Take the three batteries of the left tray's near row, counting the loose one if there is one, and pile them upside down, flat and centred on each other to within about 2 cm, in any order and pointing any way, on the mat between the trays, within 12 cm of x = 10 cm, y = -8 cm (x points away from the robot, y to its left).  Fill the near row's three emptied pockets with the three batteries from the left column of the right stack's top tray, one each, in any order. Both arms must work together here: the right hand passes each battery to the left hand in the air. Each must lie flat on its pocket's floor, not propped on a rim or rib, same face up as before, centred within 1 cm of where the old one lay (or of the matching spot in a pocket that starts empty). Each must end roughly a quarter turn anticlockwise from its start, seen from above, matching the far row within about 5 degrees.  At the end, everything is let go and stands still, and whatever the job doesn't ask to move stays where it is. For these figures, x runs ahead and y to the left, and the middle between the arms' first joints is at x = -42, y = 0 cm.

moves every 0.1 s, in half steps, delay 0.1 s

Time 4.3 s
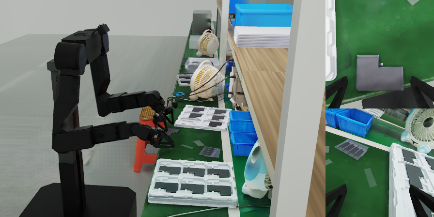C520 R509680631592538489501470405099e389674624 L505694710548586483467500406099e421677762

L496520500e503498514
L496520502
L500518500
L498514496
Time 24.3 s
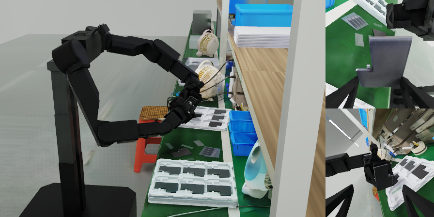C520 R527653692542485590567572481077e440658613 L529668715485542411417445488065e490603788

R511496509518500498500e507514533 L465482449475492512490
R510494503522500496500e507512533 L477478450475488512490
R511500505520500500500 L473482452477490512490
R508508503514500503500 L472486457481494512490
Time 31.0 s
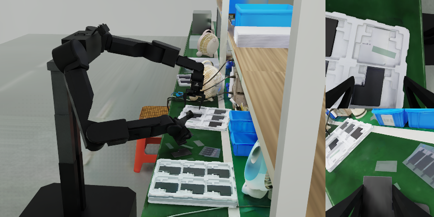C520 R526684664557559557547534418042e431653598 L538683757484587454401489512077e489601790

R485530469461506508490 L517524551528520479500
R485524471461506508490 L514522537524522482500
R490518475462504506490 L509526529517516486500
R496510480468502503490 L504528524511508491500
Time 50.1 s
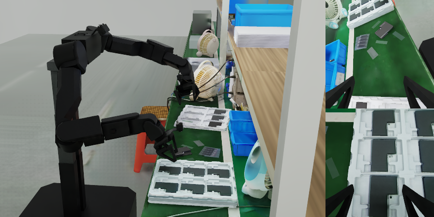C520 R510680598559581494490500401077e407645582 L527660714500560420409534525077e481602803

R497514486
R499514490
R501516490
R499518494
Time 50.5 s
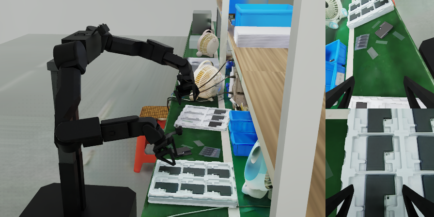C520 R510682597559580493489499401077e406645582 L527660714500560420409534525077e481602803

R498520496
R498518496
R500510496
R500506498
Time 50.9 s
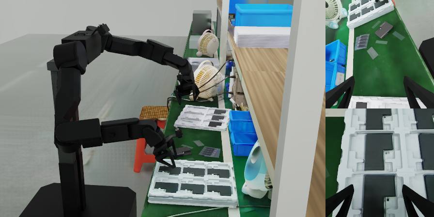C520 R510685596559580493488500401077e406646582 L527660714500560420409534525077e481602803

hold
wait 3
R498506498
R498510498
R496518498
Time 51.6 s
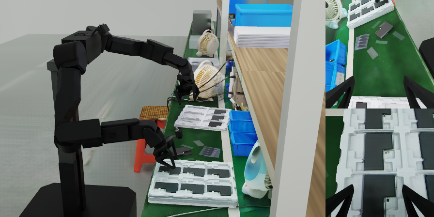C520 R510686596559580493488500401077e406646583 L527660714500560420409534525077e481602803

R496524498
R494524499
R496516498
R496516500
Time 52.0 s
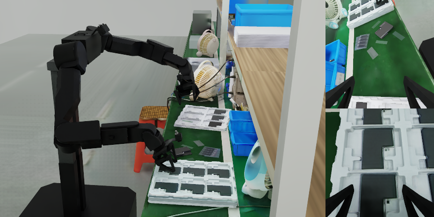C520 R509689596559581493488500401077e406647583 L527660714500560420409534525077e481602803

R500514500
R498520502
R496518500
R496512500
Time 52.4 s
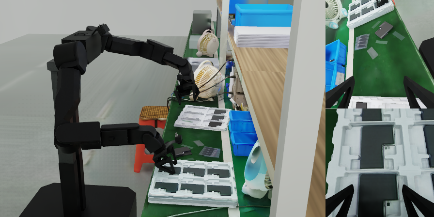C520 R510692596559580493488500401077e405647584 L527660714500560420409534525077e481602803

R498506500
hold
hold
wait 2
R500502500 L500500500500500500523
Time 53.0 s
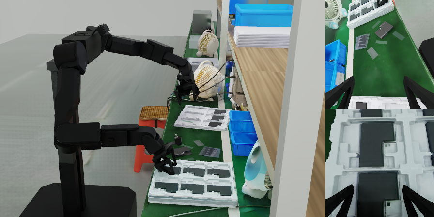C520 R509692596559581493488500401077e405648584 L527660714500560420409534525077e481602803

R500506500 L500500500500500500523
R500508500500498500475 L500500500500500500514
R498508500500498502475
R496508498500500502485
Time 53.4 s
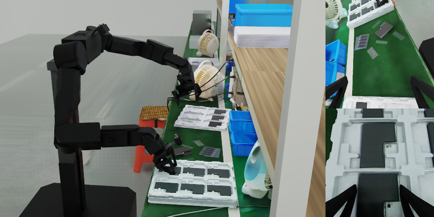C520 R510693596560580493489500401065e405648584 L527660714500560420409534525099e481602803

R498506496500502502487
R497502494500502502487
R497496490500500500487
R501484488
R502474484498500498490
R505456489496496496490
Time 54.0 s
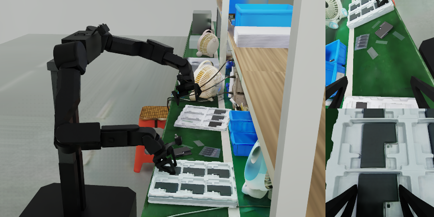C520 R510693596559580493489500401065e405647584 L527660714500560420409534525099e481602803

R507440491495494494490
R511428513495484490490
R515424533497476488490
R519426550497468486490
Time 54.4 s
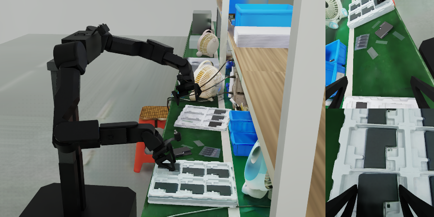C520 R509686599561580497498497400065e405645581 L527660714500560420409534525099e481602803

R522428558495466486490
R521442568495466486490
R521454574497468486490
R518464561497476490490
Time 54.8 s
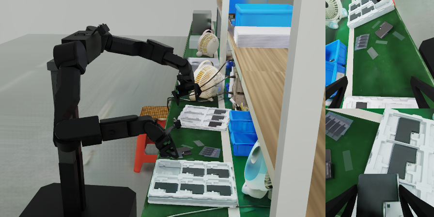C520 R511680611564576509521495402065e407643580 L527660714500560420409534525099e481602803

R520466560497478490490
R521466572497474488490
R520470578499476488490
R520470578499476488490e530516519
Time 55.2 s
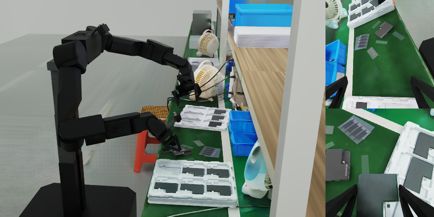C520 R513678624565574518537491407065e412644582 L527660714500560420409534525099e481602803

R522468578497474488490
R521466574499476488490
R519468574497474488490
R519470574497474488490
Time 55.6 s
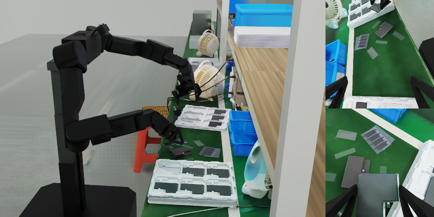C520 R515677636564572526549487414065e417646585 L527660714500560420409534525099e481602803

R519470572499476490490
R521470570499476490490 L500502496
R521474570497476488490 L499504494
R521476566497478490490 L497506490
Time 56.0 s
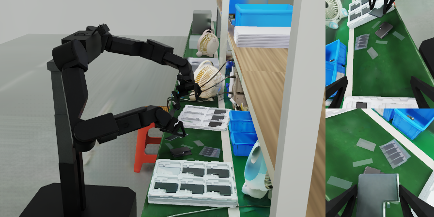C520 R517674653562569537565482426065e425647589 L528660714501559420409534525099e481602803

R519480567497478492490 L497510486
R523478566497476490490 L494512480
R522478562497478490490 L494512480
R522478564497478492490 L489516473
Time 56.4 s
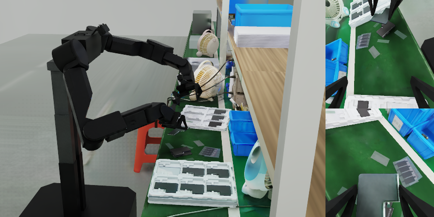C520 R519673665558568545574478436065e432648593 L529661714502560420410535524099e481602803

R521480566497476492490 L487520469
R522480562497480490490e545500532 L487522471
R522480562497480490490e545500534 L487520473
R519482569497478492490 L490520475
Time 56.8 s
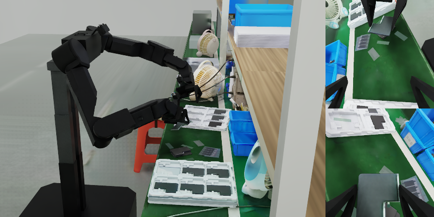C520 R521672679552567553583474451065e441648600 L528663710502560420410536524099e482604801

R522478562497478492490 L490520475498502504500
R522476558497480492490 L490520475
R523482546497484492490 L492520477
R518484542497486494490 L494518482
